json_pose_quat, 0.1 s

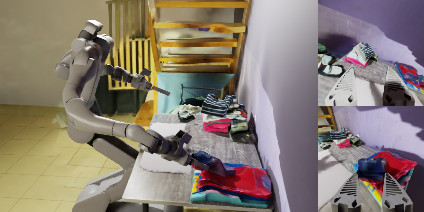R 417 -366 128, 57 58 -58, 70 -71 -3, 95. L 216 256 251, 93 0 -36, 12 -94 33, 119. Base. Camera 400 -1715 892, -11 93 -34, 99 12 0
{"right": {"position": [0.417, -0.366, 0.128], "rotation": [0.185, -0.826, -0.330, -0.417], "gripper": 0.095}, "left": {"position": [0.216, 0.256, 0.251], "rotation": [0.101, 0.811, 0.145, 0.558], "gripper": 0.119}, "base": [0.000, 0.000, 0.000]}

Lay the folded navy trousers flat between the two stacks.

{"right": {"position": [0.428, -0.354, 0.166], "rotation": [0.186, -0.824, -0.317, -0.431], "gripper": 0.054}}
